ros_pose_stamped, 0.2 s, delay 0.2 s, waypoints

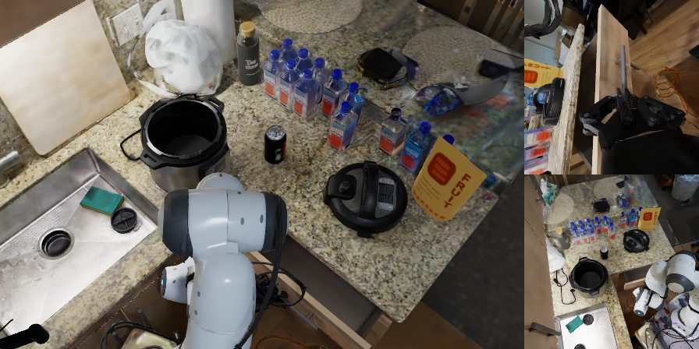R 339 -33 75, 35 -79 -50, -56 25 -79, 13. Camera -153 -152 1422, 53 18 -83, 31 -95 -1
pose: {position: {x: 0.3394, y: -0.0327, z: 0.0746}, orientation: {x: 0.356, y: -0.791, z: 0.498, w: 0.000}}
gripper: {position: 0.0131}

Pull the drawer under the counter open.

pose: {position: {x: 0.2841, y: -0.0089, z: 0.0746}, orientation: {x: 0.385, y: -0.805, z: 0.448, w: 0.052}}
gripper: {position: 0.0002}
